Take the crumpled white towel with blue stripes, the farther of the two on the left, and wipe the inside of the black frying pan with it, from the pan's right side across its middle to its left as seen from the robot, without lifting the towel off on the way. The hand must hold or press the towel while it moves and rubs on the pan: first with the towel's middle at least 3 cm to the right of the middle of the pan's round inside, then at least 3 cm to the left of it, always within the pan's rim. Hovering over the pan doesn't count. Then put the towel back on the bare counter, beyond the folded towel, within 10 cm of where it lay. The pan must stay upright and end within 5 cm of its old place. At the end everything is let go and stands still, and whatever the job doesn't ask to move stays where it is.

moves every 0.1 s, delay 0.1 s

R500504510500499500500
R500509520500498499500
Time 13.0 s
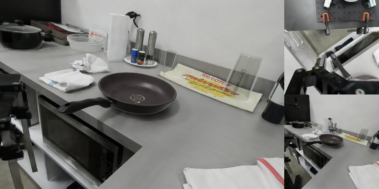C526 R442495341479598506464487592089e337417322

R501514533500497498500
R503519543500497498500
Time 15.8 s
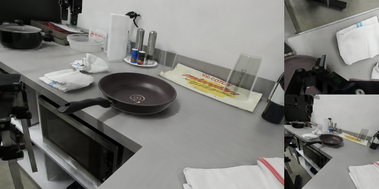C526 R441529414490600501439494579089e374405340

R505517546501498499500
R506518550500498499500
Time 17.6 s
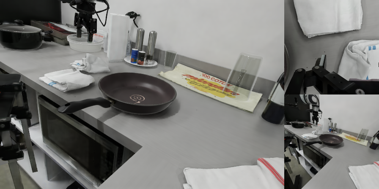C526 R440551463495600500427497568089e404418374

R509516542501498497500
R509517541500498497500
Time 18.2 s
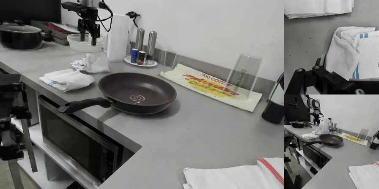C526 R440557478497600501423497564089e409426384

R508506521
R508505517
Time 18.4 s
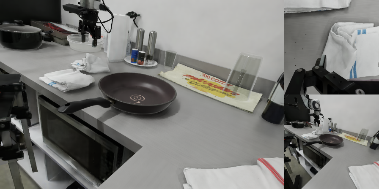C526 R440559481497600501423497564089e410429387

R508503515
R507503514
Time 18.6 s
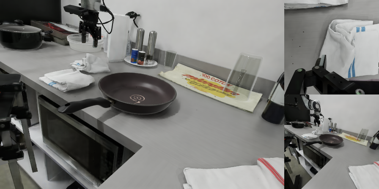C526 R441560483497600501422497563089e411430388

R507503513
R506503513498500498500
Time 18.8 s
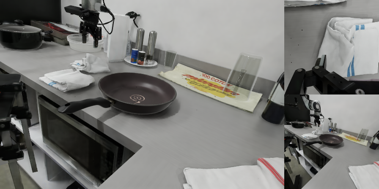C526 R441561485498600501422497563089e411431389

R506503513498500497500
R506502510498500497500
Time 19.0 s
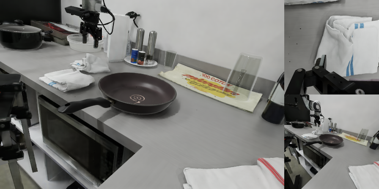C526 R441561486498600501422497563089e411432390

R506501508498500497500
R506499505
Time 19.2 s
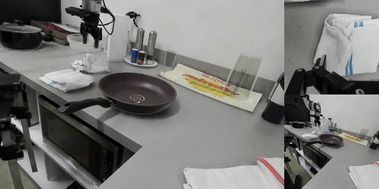C526 R441562487498600501422498562089e411433391

R507498504
R507498503
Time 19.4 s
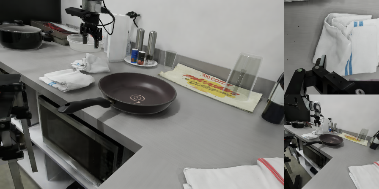C526 R441562488498600501422498562089e411433391

R506498503
R504499503
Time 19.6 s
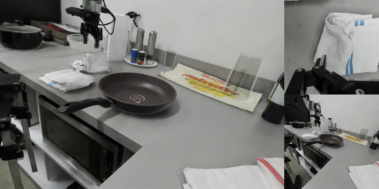C526 R441562488499600501422499562089e411434391

R502500502
hold
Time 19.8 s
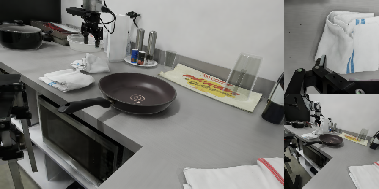C526 R442561488500600500422500562089e411434392

hold
hold
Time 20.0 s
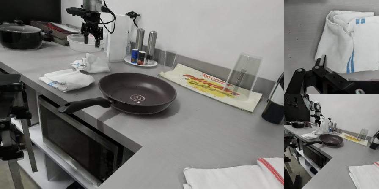C526 R442562488500600500422501563089e411434392

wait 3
R500507498
R501515497500498501500
R502524496
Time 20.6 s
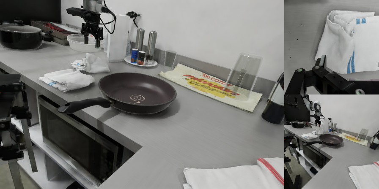C526 R442562488500600499422501563089e411435392

R502530496501497500500
R503524499502497500500
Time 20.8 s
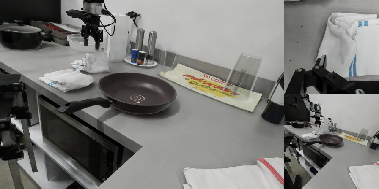C526 R442565487500600498422501562089e412436393

R502523501503497500500
R501520502503497500500
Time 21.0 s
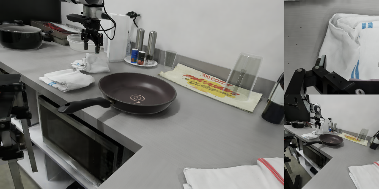C526 R443570486500600498422502562089e413438394

R501517503503497500500
R502516503502498500500
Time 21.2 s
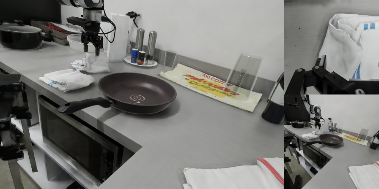C526 R443572486500600498421501562089e413439395

R502513503502498500500
R502512504503498500500
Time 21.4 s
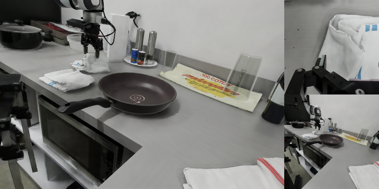C526 R443575485500600497421501562089e414440396

R502511505503498500500
R501511505503498500500
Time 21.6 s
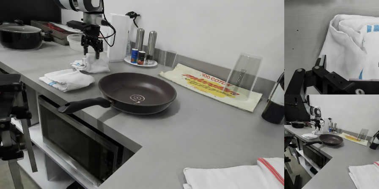C526 R443576485499600498421501562089e414441396

R501510505502498500500
R501507505502498499460
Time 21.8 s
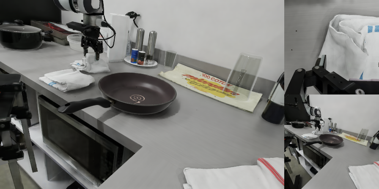C526 R443578485499600498421501562089e414442396

R502505505503498499460
R502502505503498499460
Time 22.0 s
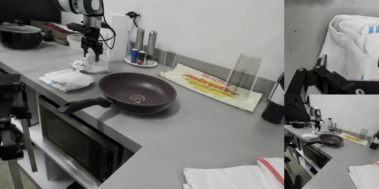C526 R443579485499600497421501562082e414443397

R501501504503498500460
R501501504502498500460
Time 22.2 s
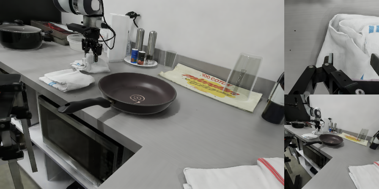C526 R443579486500600498421501561062e414443397

R501501504502498500460
R501501503502498500460
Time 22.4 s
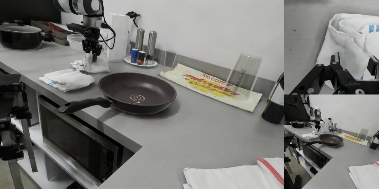C526 R443579486500600498421501561045e414443397

R501501502502499500460
R500501501501499500460
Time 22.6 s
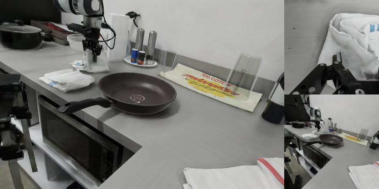C526 R443579487500600499421500561042e414443397

R499501499500500500460
R499501499
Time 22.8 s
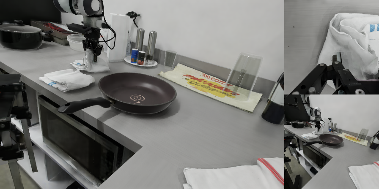C526 R443579487500600500420500560042e415443397

R499501499
R499501499
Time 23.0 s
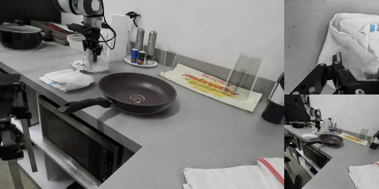C526 R443579487500600500420500560042e414443397

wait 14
R499490499
R499480499
R499458499
R499437498
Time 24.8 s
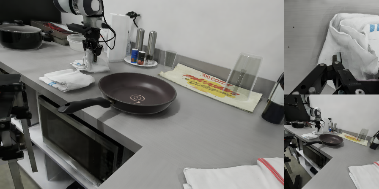C526 R443579487500600500421500561042e414442397

R503418493
R501430492
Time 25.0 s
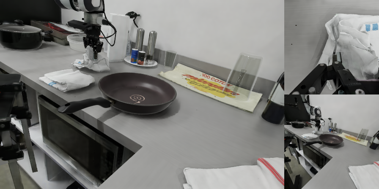C526 R444573488500600500421500562042e413440396

R504428485
R513437471500500501490
